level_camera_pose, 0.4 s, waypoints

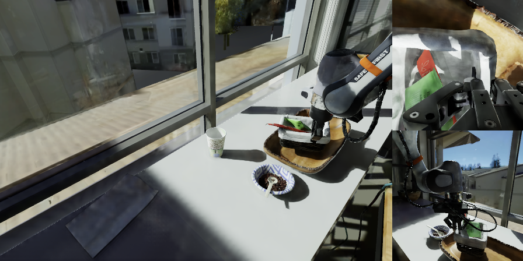R 421 536 684, 6 99 11, -36 12 -92, 11. Camera 661, -3 56 83, 100 6 0
R605634421506599511464512408011

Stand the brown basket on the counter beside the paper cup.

R600613417504599512463513408000
